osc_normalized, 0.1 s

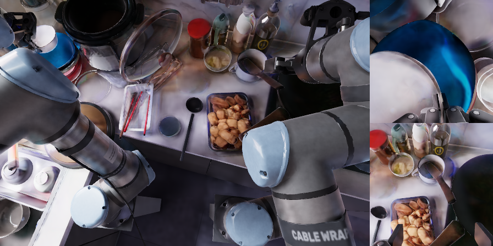R 372 -283 424, 46 0 -89, 0 -100 0, 88. L 544 585 210, 17 3 -99, -97 -18 -17, 6. Camera 44 -78 904, 33 8 -94, 10 -99 -5

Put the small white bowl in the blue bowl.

[0.000, 0.000, 0.000, 0.000, 0.000, 0.000, -1.00, -0.003, 0.002, -0.099, 0.000, 0.000, 0.000, 1.00]
